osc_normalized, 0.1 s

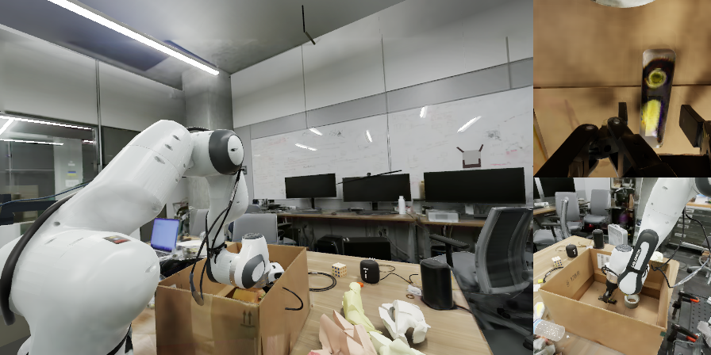R 581 114 28, 25 5 -97, -19 98 0, 50. Camera -91 -386 538, 82 57 3, 57 -82 -6

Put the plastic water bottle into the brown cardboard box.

[-0.008, -0.001, -0.004, 0.000, 0.000, 0.000, -0.19]
